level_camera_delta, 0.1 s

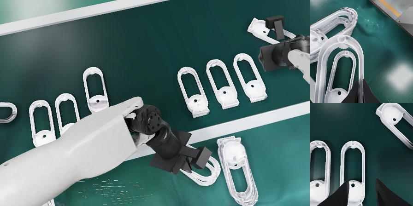R 324 889 573, -13 85 51, 97 -1 26, 36. L 80 866 236, 51 81 -29, -49 0 -87, 6. Camera 1008, 0 90 43, 100 0 0

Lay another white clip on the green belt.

R500500500500500500501 L485490525497471490494
